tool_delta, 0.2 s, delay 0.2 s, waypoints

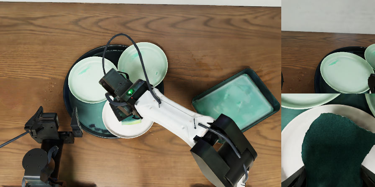R -39 828 263, -13 97 21, 85 0 52, 53. L -231 726 218, 1 14 99, 100 -2 -1, 95. Camera 901, 1 94 35, 100 -1 0

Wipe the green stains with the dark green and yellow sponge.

R496503536500497500459 L500500500
